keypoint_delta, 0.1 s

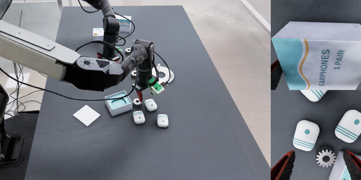R 72 740 708, 12 99 -12, -75 1 -66, 61. L -115 783 933, -10 99 -13, 79 0 -62, 99. Camera 820, 3 71 71, 100 -4 0

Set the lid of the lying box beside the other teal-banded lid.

R528496507504501480472500511 L498502499495499503505500495
